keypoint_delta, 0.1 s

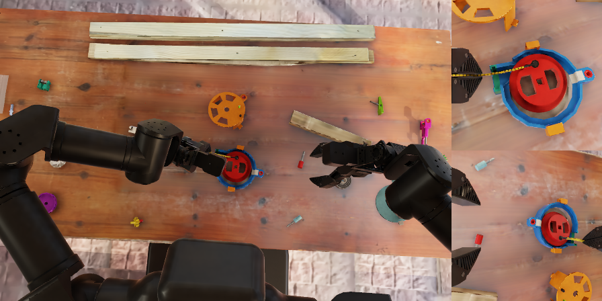R 244 997 183, -42 91 3, 7 0 100, 59. L -61 1084 248, 26 93 28, -38 36 -85, 3. Camera 1122, 0 97 23, 100 0 0

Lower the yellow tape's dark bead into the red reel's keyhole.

R500500500500500495500500504 L501500497501499502498503494
